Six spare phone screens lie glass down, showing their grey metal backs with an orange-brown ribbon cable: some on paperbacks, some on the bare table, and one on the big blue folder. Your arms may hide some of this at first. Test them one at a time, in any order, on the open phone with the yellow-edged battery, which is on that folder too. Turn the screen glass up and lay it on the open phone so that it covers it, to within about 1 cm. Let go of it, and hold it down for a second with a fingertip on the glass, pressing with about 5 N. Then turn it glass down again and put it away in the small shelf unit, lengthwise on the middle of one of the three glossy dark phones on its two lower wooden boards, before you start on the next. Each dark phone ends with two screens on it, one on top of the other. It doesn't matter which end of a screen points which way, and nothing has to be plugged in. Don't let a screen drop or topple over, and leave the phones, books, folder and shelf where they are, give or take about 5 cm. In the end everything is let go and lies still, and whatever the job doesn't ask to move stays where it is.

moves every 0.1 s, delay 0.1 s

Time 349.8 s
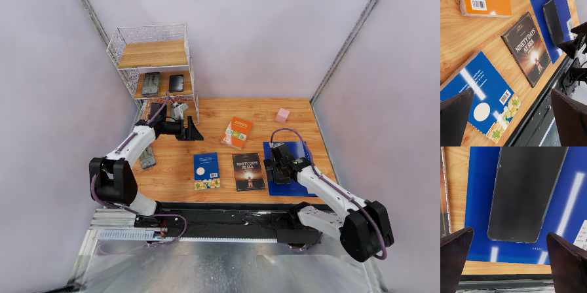C560 R570703329513589543597479514083 L472670361581550530558431457084

R498491515509499503500
R499492514508500503500
R498492514508500503500
R496491515508499503500
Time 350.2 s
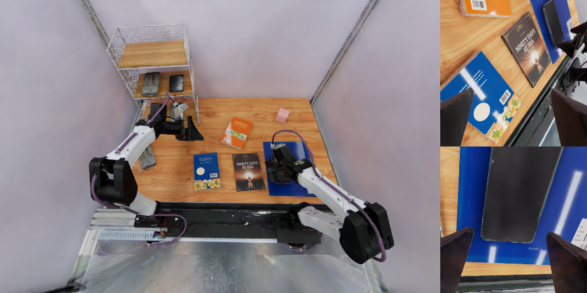C560 R572705328514589543596478514083 L472670361581550530558431457084

R494489516509499504500
R493488517509499504500
R493488516509499504500
R493488516509499504500
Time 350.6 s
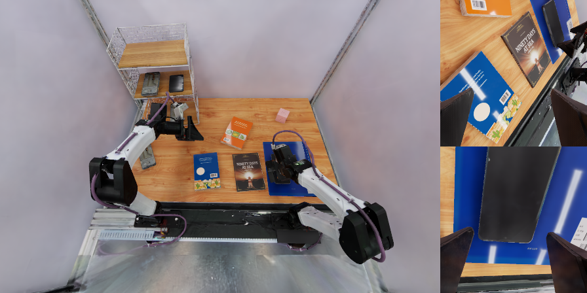C560 R573705328515589543596478514083 L472670361581550530559431457084

R493489514508499504500
R494491511506499503500
R496494507503499502500
R497496504
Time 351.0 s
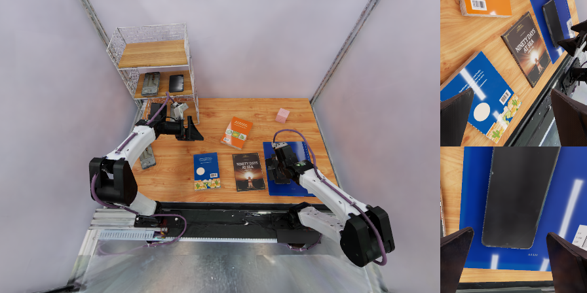C560 R572703331512587549597479513083 L472670361581550530559431457084

R498497503
R499497502
R499497502
R500497502
R500497502
R500498501
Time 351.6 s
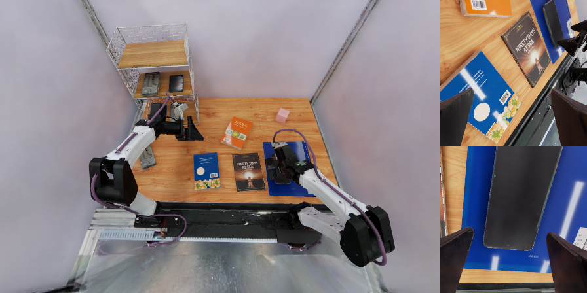C560 R571702332511586549597480514083 L472670361581550530559431457084

hold
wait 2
R499503502500500500500
R498506505502500500500
R499512504
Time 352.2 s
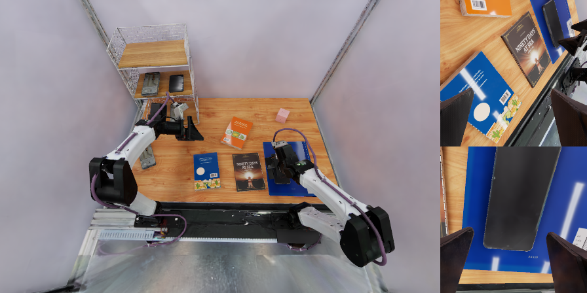C560 R571702332511586550597480513083 L472670361581550530559431457084

R499518503501500499500
R502522499
R504526494497499498500
R507522492497499498500
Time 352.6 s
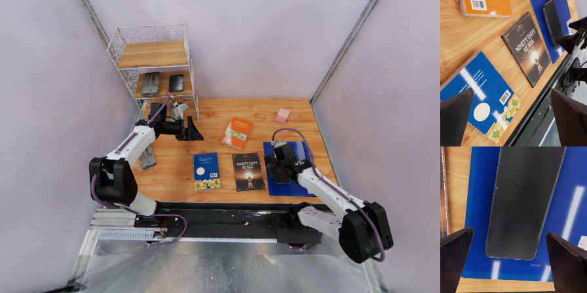C560 R570704334510585552597481513083 L472670361581550530559431457084

R508517493497499498500
R507515493498501501500
R506514492498503504500
R505515489497506508500
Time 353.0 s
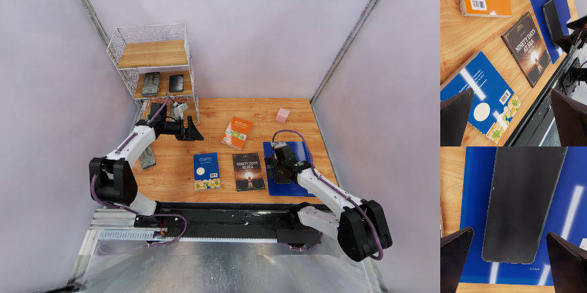C560 R572706334510585551597481513083 L472670361581550530559431457084

R504515488498509512500
R504513489499510512500
R503513489499510512500
R501512490499507508500
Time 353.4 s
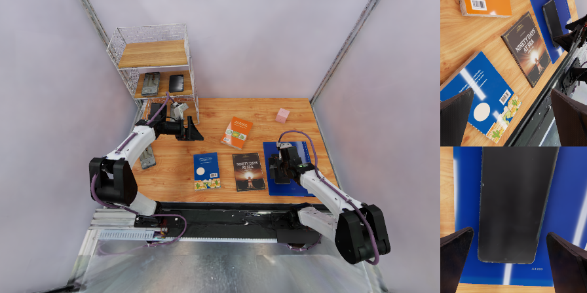C560 R574708333507586550599489505083 L472670361581550530559431457084

R500511491499505506500
R499510491499503504500
R499510492499502503500
R499510492
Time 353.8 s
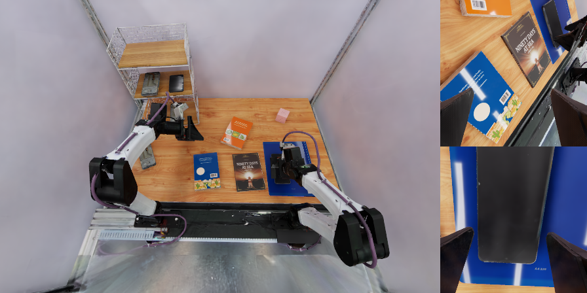C560 R574708333505586550600494501083 L472670361581550530559431457084

R500510492
R500510492
R500508493
R500504497
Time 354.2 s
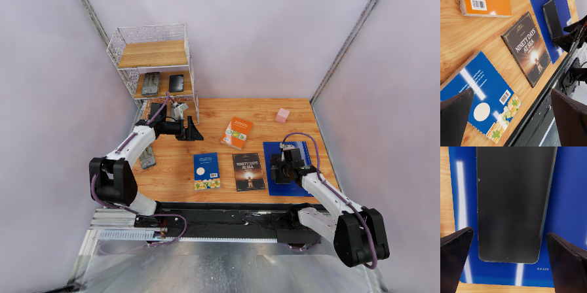C560 R574710331504587549600495501083 L472670361581550530559431457084

hold
hold
hold
hold
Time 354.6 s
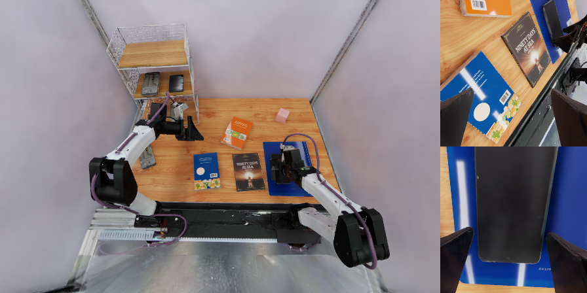C560 R574711331504587549600495500083 L472670361581550530559431457084

hold
R500500499499500499478
R500500499499500499478
R500501499499500499483
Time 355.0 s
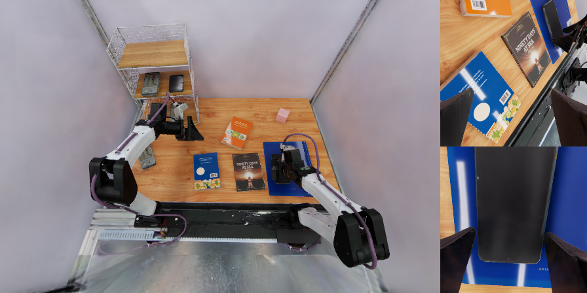C560 R574711331504587549600496500077 L472670361581550530559431457084

R501500499499500499486
R501500499499500499486
R501500499500500499486
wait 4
R501492498498500499490 L501499494492500499500
R501484497 L502499488485501499500
R502470497 L506493488478501498500
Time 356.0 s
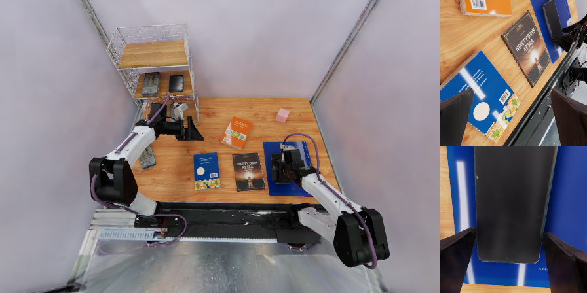C560 R574711331504587549600495500076 L472670361581551529559430459084

R501458499 L510486492473502497500
R497449507504499498490 L513482497470503495500
R494447512508497496490 L515482495467504495500
R485459513513494494490 L517481492465504494500
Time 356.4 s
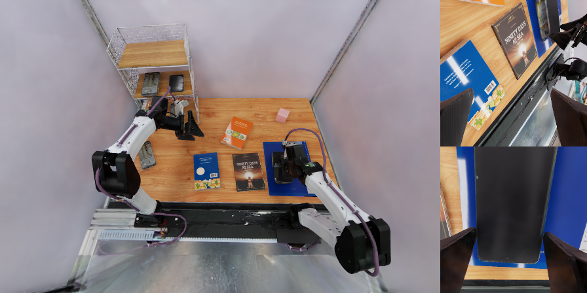C560 R574700331505587549600494500076 L473666362581555520558423473084

R477470514516492494490 L519479490465504494500
R471476516520490493490 L520478492466504494500
R468478519523489493490 L519478495468504494500
R466477523526489494490 L516484499476503494500
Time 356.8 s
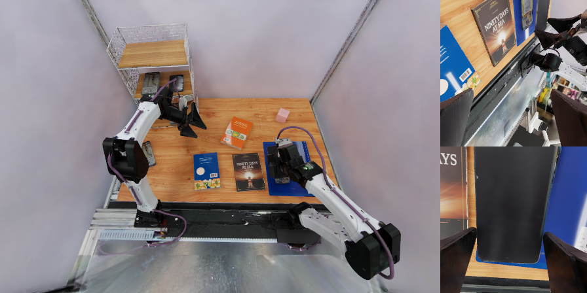C560 R566692332503580559598487513076 L477660364583555504555417492084

R465476525527489494490 L512490500483502495500
R463473525528489495490 L505497487488499496500
R460471526529488495490 L499499478492498497500
R458471524529487495490 L496501472493497497500
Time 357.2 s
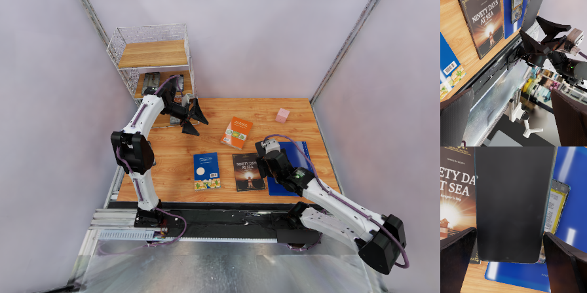C560 R555689335497569573595479524076 L479658366584554498554416502084

R457471522528486494490 L494494472496497497500
R457469521528486495490 L496489483500498497500
R456467520528486496490 L499490491501499496500
R455466518529485496490 L500494497500500497500
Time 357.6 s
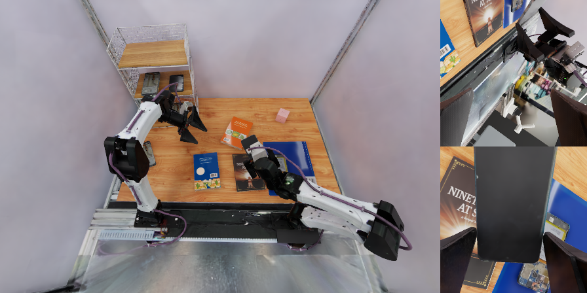C560 R541684339485550585586465536076 L477659356584554496554416509084

R454465516529485497490 L501497498499500497500
R454464514529485497490 L501496498498500497500
R454462513529485498490 L501496498498500497500
R454462512529485498490 L501496498498500497500
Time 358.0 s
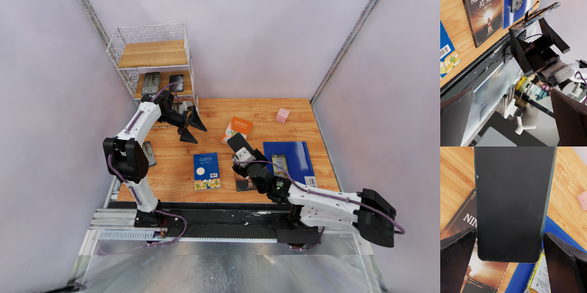C560 R527680341472534590576450542076 L477659356584554496554416509084

R454462510529484499490 L501497498499500497500
R455462508528483499490 L501497499
R454462505528482499490
R453462503527481499490
